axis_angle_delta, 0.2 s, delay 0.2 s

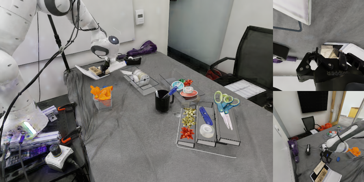R 515 406 35, -7 53 -84, -98 -18 -3, 66. Camera 246 -732 618, 33 75 -57, 89 -44 -7

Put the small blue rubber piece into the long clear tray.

position: -3.0 -6.2 6.9; rotation: -0.96 -0.15 0.23 15.1; gripper: 6.6
